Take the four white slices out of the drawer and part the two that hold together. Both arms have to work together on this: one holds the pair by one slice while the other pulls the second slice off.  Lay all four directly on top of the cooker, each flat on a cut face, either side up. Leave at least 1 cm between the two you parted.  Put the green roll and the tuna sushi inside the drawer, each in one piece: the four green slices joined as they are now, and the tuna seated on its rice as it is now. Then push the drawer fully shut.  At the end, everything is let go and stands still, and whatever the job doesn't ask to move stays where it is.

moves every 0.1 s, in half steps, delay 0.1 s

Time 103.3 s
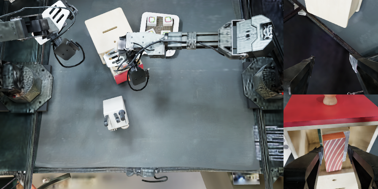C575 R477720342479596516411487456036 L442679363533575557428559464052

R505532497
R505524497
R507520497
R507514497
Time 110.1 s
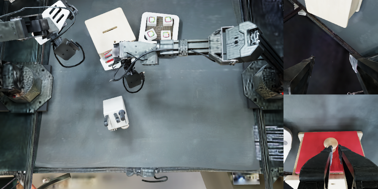C575 R475724346485595528409498458007 L442679363533575557428559464052

R503526519
R506526515
R506526511
R506526511
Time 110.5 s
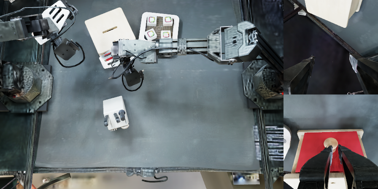C575 R475724347485595528409498458007 L442679363533575557428559464052

R506526511
R507522509
R505514507
R505514505
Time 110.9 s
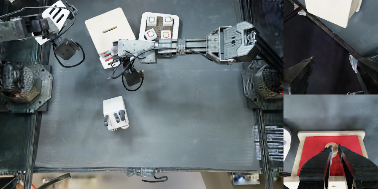C575 R475725348486595528409499458007 L442679363533575557428559464052

R503514507
R503514507
R505514505
R505514505
R503514505
R503514505
R503514505
R505514507
R503512507
R505514507
R503512507
R505514507
R503514509
R502510510
R502510512
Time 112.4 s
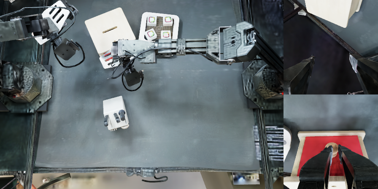C575 R475725348486595528409499458007 L442679363534575557428560464052

R502512516
R500510516
R500510516
R502510514
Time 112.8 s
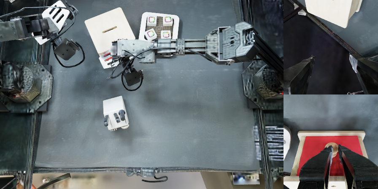C575 R474725348486595528409499458007 L442679363534575557428560464052

R504510515
R502510514
R502510514
R502510514
R502510514
R502510514
R502510514
R502510514
R502510514
R502510514
R514498490500500500540
R521488469500500500540
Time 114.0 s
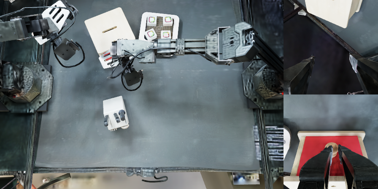C575 R475726348487595528409500458021 L442679363534575557428560464052

R527476454500500500529
R519428442501500504509
R518398432
R512416449
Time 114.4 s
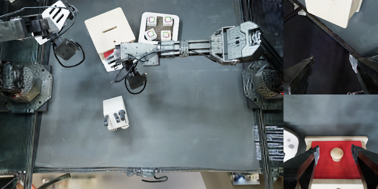C575 R479721342489595528409502459049 L442679363534575557428560464052

R504444470
R498468486
R498472490
R496472489501500506500
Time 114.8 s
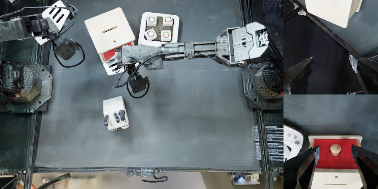C575 R480717340489595529409502458049 L442679363534575557428560464052

R495478491
R497488491
R499494494
R499496494
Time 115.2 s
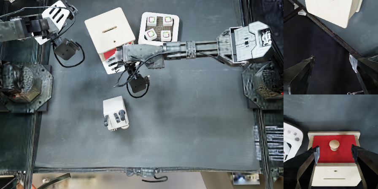C575 R480714339487595529409500458049 L442679363534575557428560464052

hold
hold
hold
hold
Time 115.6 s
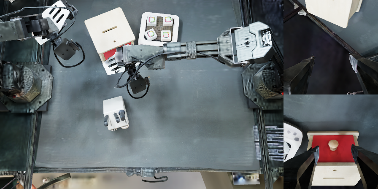C575 R480714339487595529409500458049 L442679363534575557428560464052

hold
hold
hold
hold
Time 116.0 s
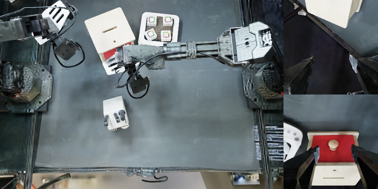C575 R480714339487595529409500458049 L442679363534575557428560464052

hold
hold
hold
hold
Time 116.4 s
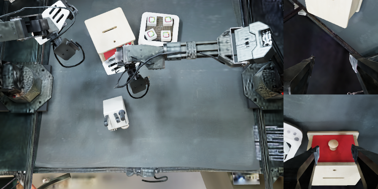C575 R480714339486595529409500458049 L442679363534575557428560464052

hold
hold
hold
hold
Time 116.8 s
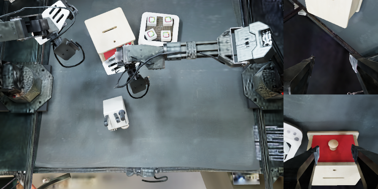C575 R480714339486595529409500458049 L442679363534575557428560464052

done
